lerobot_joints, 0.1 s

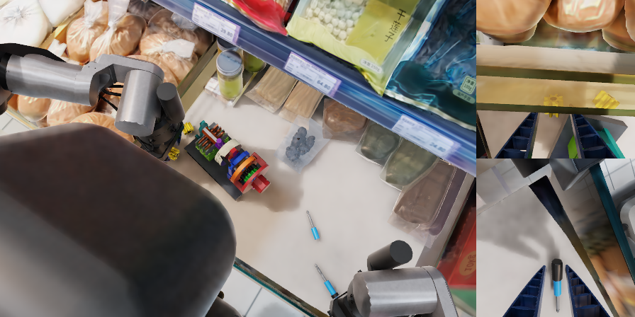R joints -4 -63 22 -119 -54 88 65, 209 -318 28, -10 -2 -99, -88 47 8, 27. L joints -44 58 -61 -114 57 78 -69, 293 195 32, 1 1 -100, 99 10 1, 40. Camera 112 -112 886, 28 18 -94, 54 -84 0
{"right_j1.pos": -4.4, "right_j2.pos": -63.4, "right_j3.pos": 22.4, "right_j4.pos": -118.5, "right_j5.pos": -54.4, "right_j6.pos": 87.5, "right_j7.pos": 65.2, "right_grip.pos": 27, "left_j1.pos": -43.7, "left_j2.pos": 57.7, "left_j3.pos": -60.8, "left_j4.pos": -114.0, "left_j5.pos": 57.1, "left_j6.pos": 78.0, "left_j7.pos": -69.5, "left_grip.pos": 39}

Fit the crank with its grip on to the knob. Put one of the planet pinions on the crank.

{"right_j1.pos": -4.1, "right_j2.pos": -62.4, "right_j3.pos": 23.5, "right_j4.pos": -116.9, "right_j5.pos": -53.2, "right_j6.pos": 86.4, "right_j7.pos": 64.6, "right_grip.pos": 26, "left_j1.pos": -43.0, "left_j2.pos": 56.6, "left_j3.pos": -61.6, "left_j4.pos": -112.2, "left_j5.pos": 56.1, "left_j6.pos": 76.9, "left_j7.pos": -68.9, "left_grip.pos": 40}
